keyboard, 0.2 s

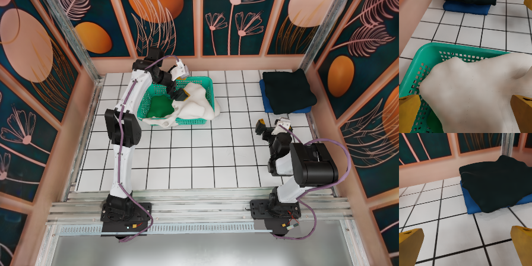R 327 846 527, 10 19 98, 98 13 -13, 93. L -68 754 665, 75 64 17, 21 2 -98, 93. Camera 946, -1 87 49, 100 1 0

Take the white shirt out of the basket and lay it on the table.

-
